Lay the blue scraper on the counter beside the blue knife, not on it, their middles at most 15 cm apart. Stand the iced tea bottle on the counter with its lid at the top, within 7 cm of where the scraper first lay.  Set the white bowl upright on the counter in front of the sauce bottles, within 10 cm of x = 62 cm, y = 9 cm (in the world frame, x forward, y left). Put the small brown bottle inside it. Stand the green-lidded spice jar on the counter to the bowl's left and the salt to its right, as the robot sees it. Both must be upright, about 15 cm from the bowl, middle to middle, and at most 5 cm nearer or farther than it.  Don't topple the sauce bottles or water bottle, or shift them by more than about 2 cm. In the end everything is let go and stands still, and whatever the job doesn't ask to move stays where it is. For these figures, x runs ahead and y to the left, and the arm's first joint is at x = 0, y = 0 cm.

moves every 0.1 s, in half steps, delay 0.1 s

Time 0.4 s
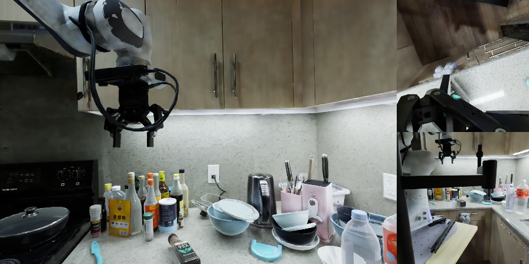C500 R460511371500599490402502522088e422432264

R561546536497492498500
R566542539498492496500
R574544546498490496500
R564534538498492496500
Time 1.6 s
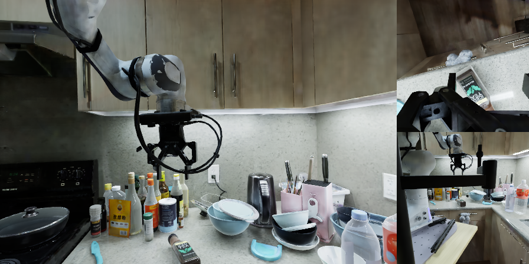C500 R481533385501599489401503514076e433431288

R567542541501492498472
R569544545501490498481
R576550550503490500491
R565540541501492498500
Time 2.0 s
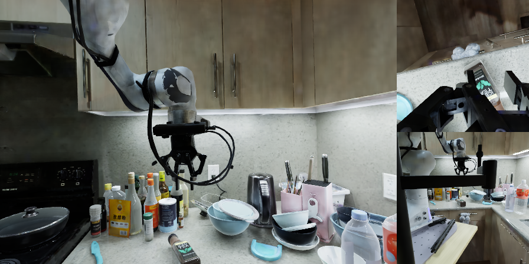C500 R490541391502600490401503511038e437433297

R565544544503492500500
R567546548504492501500
R571552552506490502500
R559542544505492504500
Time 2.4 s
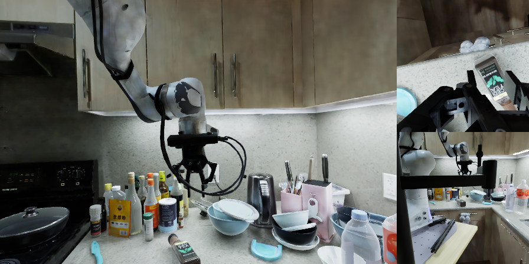C500 R497547395503600491400504508038e441435304

R561546546505494504500
R563548550506492505500
R569554555509492505500
R558544546508494503500
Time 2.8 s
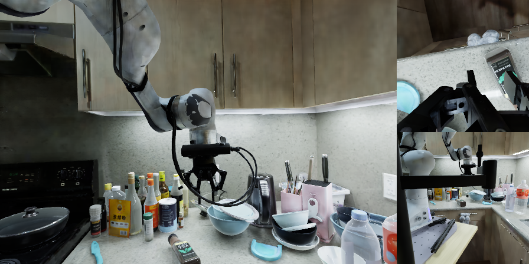C500 R505555400503600493400503505038e446439312

R562546547508494503500
R564548551508492503500
R571554556509492505500
R558544546508492503500
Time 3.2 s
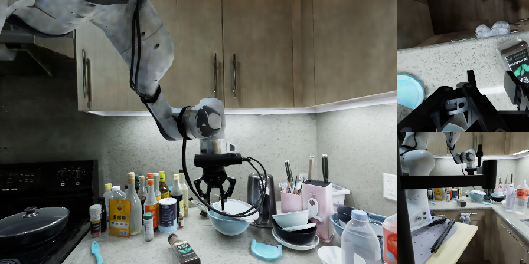C500 R513562405502600496400502503038e451443319

R560548550509492505500
R562550554510492503500
R568556559512492504500
R556546549510494503500
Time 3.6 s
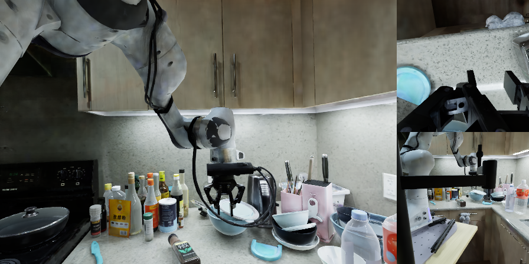C500 R522570411501600500400501500038e457450326

R559550552512492504500
R561552556513492503500
R567556561515490504500
R556546549512492504500
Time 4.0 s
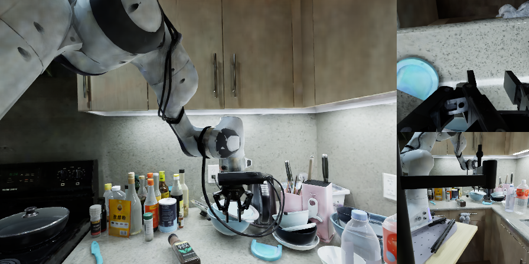C500 R528576416501600503400501497038e462456330

R559550552515492504500
R563552555516492502500
R570556560518492504500
R557546550515494504500
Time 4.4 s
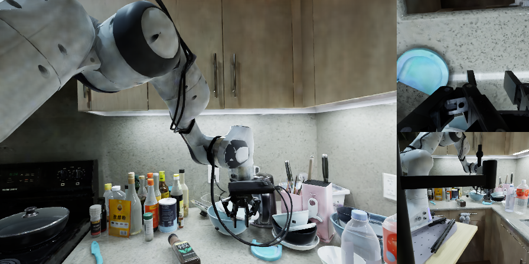C500 R536583421500600508400501494038e468464334

R560550553516494502500
R559548554516492502500
R557546553516492502500
R554544551516494502500
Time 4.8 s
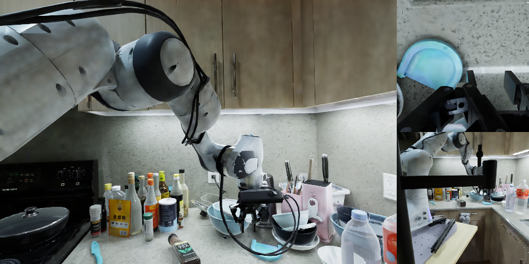C500 R544591427499599514400500491038e474474337

R545534543513494503500
R539528538513494503500
R534522535512496502500
R529518531510496503500
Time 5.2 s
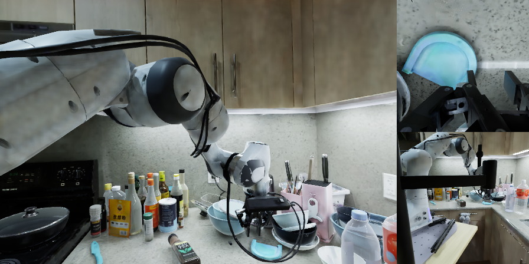C500 R549596430499598517401500490038e478482338

R524516527510496503500
R523514526509496502500
R521514522508496503500
R521512522508496503500
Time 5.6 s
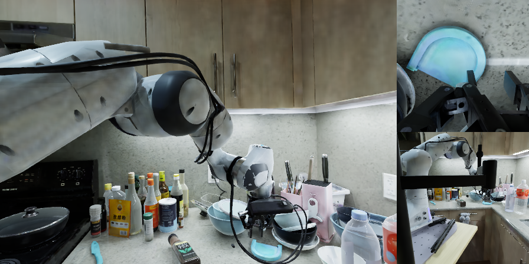C500 R552599433498598520401501489038e480486338

R518512519508496503500
R513508516506496505500
R508506512505496504500
R505502509505496504500
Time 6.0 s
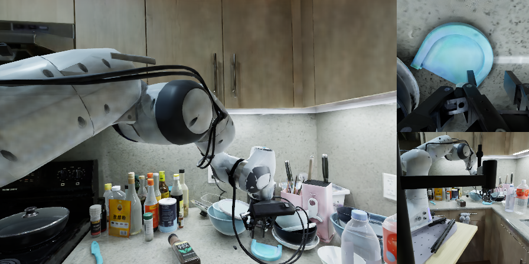C500 R554600434499598522401502488038e481490339

R504500508505496504500
R502500507503498505500
R502500507503498505500
R502500504
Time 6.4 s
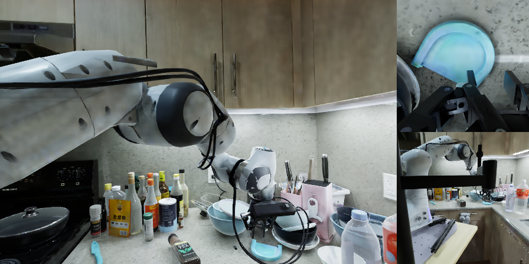C500 R554600435498597523401501488038e482491339

hold
hold
hold
hold
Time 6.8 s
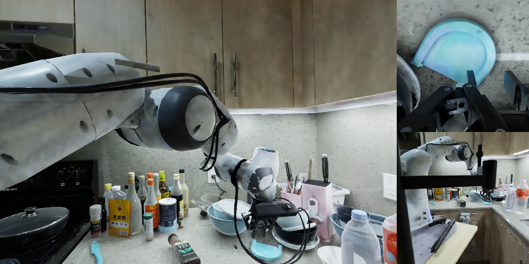C500 R555600435497597524401500487038e483492338

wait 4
R490516500500504500500
R480532499500506500500
R479552504498506499500
R484564508500506497500
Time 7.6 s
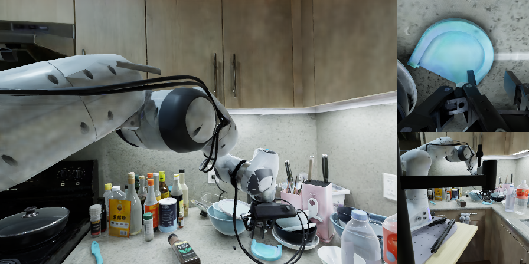C500 R554601436496597524401499487038e483493339

R490566513501508496500
R498562516501508496500
R502548514501508496500
R504536514502506494500
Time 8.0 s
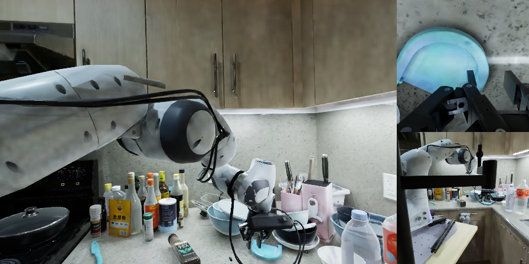C500 R550612436495597523401497487038e483498340

R506520512502506494500
R506510512502506494500
R506502512502506494500
R507500511502506494500
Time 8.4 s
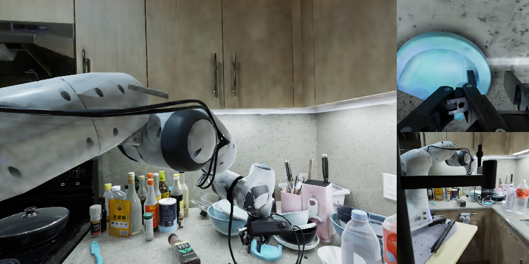C500 R550615436495597523401498487038e483501341

R507500511501506496500
R505502509501506496500
R505502507501506496462
R505504504500504497462
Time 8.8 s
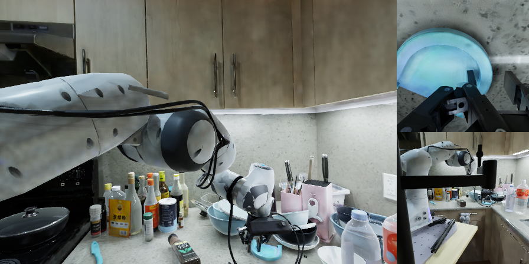C500 R551615437496597524401499489037e483501341

R504504498500502497465
R504502495498500499475
R504500495498500499484
R501500496498500499485
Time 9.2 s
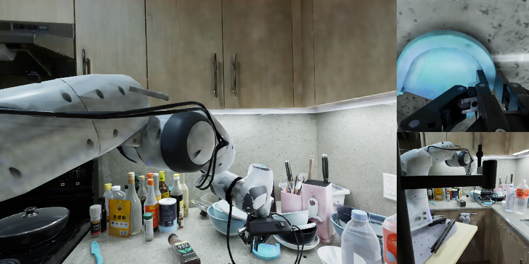C500 R551615438497597524400500490016e482501341

R501500496498500499485
hold
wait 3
R482492488
R465486480
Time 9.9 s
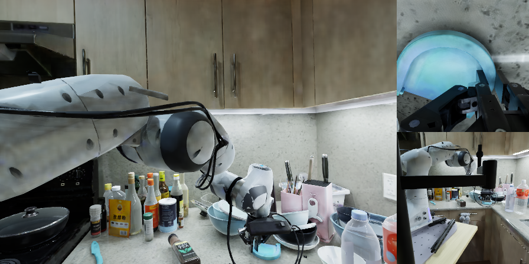C500 R551615438498597524400500491016e482501341

R445460469
R427436457
R422414456
R424398455
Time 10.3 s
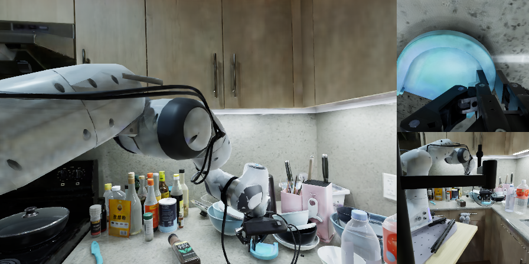C500 R547613436500597524400502491016e480494341

R439416462
R452442467
R464468474
R472486480
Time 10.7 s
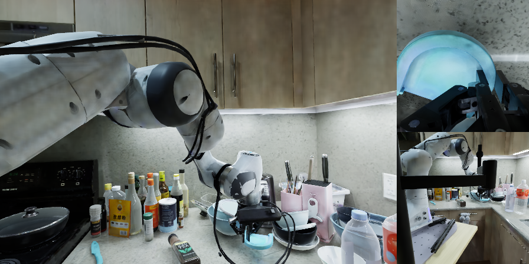C500 R542603434500597524400502490016e477482339

R477490487
R482492491
R485490496
R491492498
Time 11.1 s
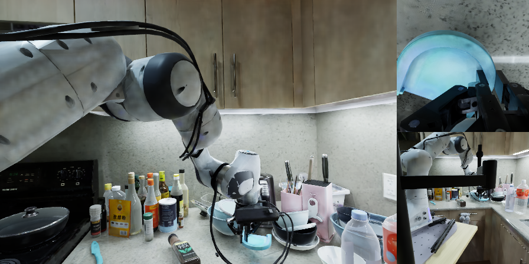C500 R539602431499597523400501490016e476479338

R498496499
hold
R504502501
R503504502
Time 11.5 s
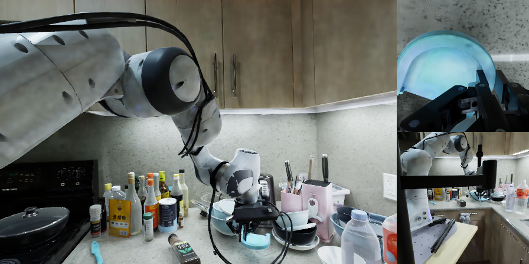C500 R538601431498597524400500491016e476477337

R502504504
R502504504
R502504504
R502504504
R502504504
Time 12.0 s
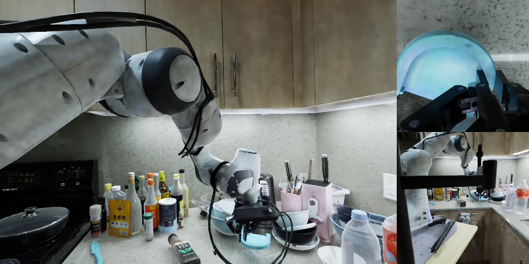C500 R538601431498597524400500491016e476477337

R502504504
R502504504
R502504504
R502504504
R502502504
R503502505
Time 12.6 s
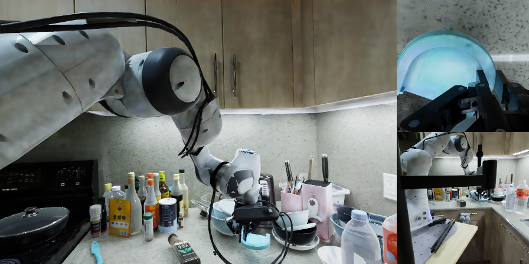C500 R538601430498597524400500490016e476477337

R503500505
R503500505
hold
hold
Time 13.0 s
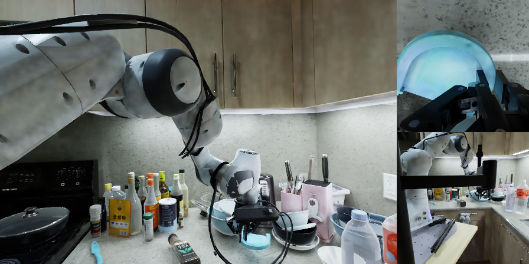C500 R539601431498597524400500490016e477478337

hold
hold
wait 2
R479490478500490500490
R460482461499480502490
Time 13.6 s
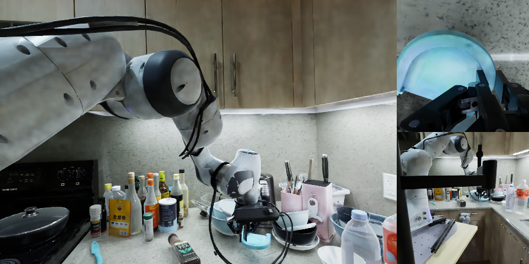C500 R539601431498597524401500490016e477478337

R442472438499472502490
R428458420497468500490
R422448408498466499490
R437452422498474499490
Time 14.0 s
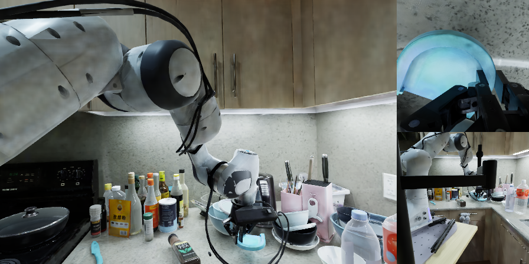C500 R533601427494597523403500477016e476474335

R433452417498474499490
R430454414498472499490
R422454408498468496490
R438460420498476496490
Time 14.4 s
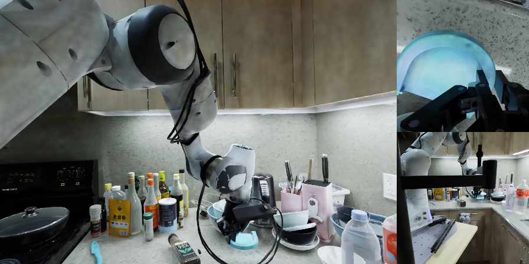C500 R525596420490597522407499463016e474465329

R431460423498474496490
R424460422498470496490
R418460423498466496490
R410460424498464496490
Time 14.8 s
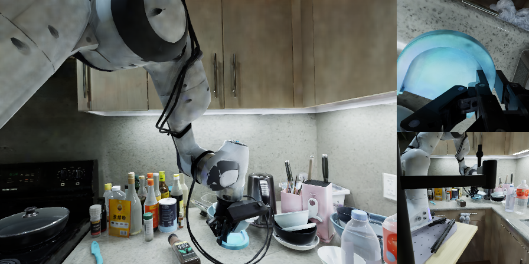C500 R516593413487597520413499450016e471458324

R405460427498464496490
R408462432498464496490
R405466440499464494490
R404468444499464494490
